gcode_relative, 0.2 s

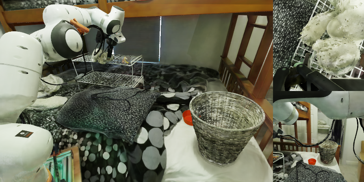R 433 678 367, -20 45 -87, 34 87 37, 88. Camera 233 -357 629, 32 81 -48, 92 -39 -5

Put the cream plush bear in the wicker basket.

G91 G1 X-0.5 Y1.4 Z-3.1 A0.0 B0.0 C0.0 S87.5
